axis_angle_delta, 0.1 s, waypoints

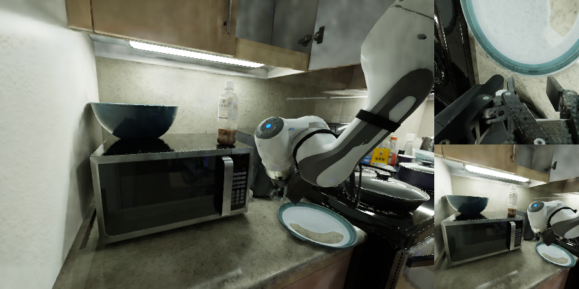R 555 -52 111, 23 -61 -76, 4 79 -62, 40. Camera 169 468 413, 85 -48 -21, -48 -88 5

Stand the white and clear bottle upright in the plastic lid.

position: 2.2 -1.6 2.6; rotation: 0.87 -0.32 0.37 10.5; gripper: 4.4
